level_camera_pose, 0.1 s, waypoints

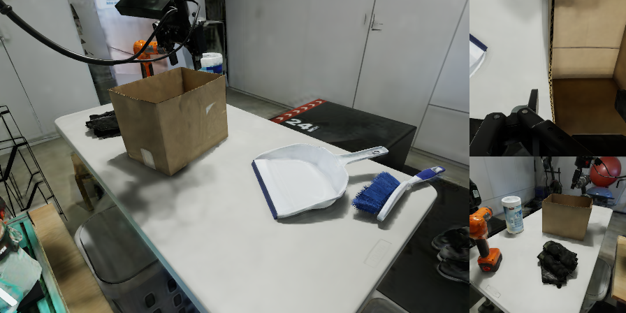R -130 170 704, 8 98 17, -81 -3 58, 80. Camera 438, -2 54 84, 100 3 0
R468543426508598517419497558080

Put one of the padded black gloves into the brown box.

R446545444508598516419497559080
